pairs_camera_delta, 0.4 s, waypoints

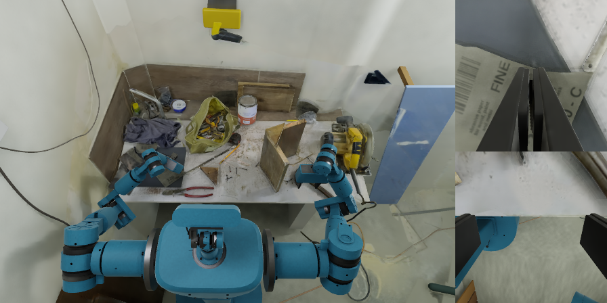R 366 155 1274, -2 54 84, 100 1 1, 72. L -268 75 1420, 18 22 96, 86 44 -26, 2. Camera 1294, 0 -53 -85

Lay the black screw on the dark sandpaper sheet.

R: position x=+0 y=+0 z=+0 | L: position x=+0 y=+11 z=+16 rotation rx=-0.1 ry=+0.0 rz=+0.0 grip=+14
